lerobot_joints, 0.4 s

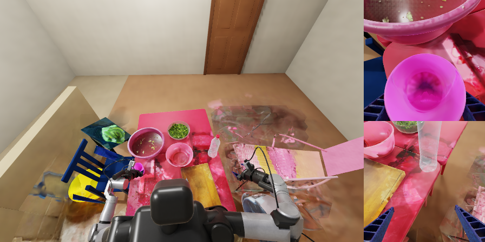R joints 48 -94 -17 -84 4 -45 -14, 339 -507 191, 69 42 -59, 51 -86 -1, 103. L joints -8 39 1 -104 47 56 101, 462 298 69, 66 -25 -71, -36 -93 0, 91. Camera -47 -60 1240, 66 -5 -75, -9 -100 -2
{"right_j1.pos": 47.7, "right_j2.pos": -94.5, "right_j3.pos": -16.9, "right_j4.pos": -84.1, "right_j5.pos": 4.1, "right_j6.pos": -44.8, "right_j7.pos": -13.6, "right_grip.pos": 100, "left_j1.pos": -7.7, "left_j2.pos": 39.3, "left_j3.pos": 0.6, "left_j4.pos": -103.6, "left_j5.pos": 46.8, "left_j6.pos": 55.8, "left_j7.pos": 101.4, "left_grip.pos": 88}

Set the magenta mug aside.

{"right_j1.pos": 47.7, "right_j2.pos": -94.5, "right_j3.pos": -16.9, "right_j4.pos": -84.1, "right_j5.pos": 4.1, "right_j6.pos": -44.8, "right_j7.pos": -13.6, "right_grip.pos": 100, "left_j1.pos": -7.8, "left_j2.pos": 39.0, "left_j3.pos": 0.1, "left_j4.pos": -103.1, "left_j5.pos": 46.3, "left_j6.pos": 55.7, "left_j7.pos": 101.4, "left_grip.pos": 100}
